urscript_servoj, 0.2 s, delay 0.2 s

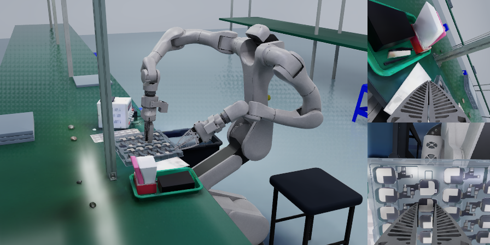R joints 17 -49 -122 -98 -25 40 52, 487 -205 29, 8 1 -100, -6 100 0, 36. L joints 128 2 17 -148 -62 14 43, 434 96 101, 86 -13 -50, 40 -45 80, 0. Camera 958 1625 811, -32 -88 -34, -94 34 0
servoj([0.2904, -0.8633, -2.1324, -1.7042, -0.4435, 0.6979, 0.9156]) # right
rq_move(178) # right
servoj([2.2322, 0.0293, 0.2939, -2.5855, -1.0852, 0.2425, 0.7550]) # left
rq_move(255) # left

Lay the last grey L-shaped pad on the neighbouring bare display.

servoj([0.3075, -0.8664, -2.1310, -1.7034, -0.4260, 0.7164, 0.9275]) # right
rq_move(174) # right
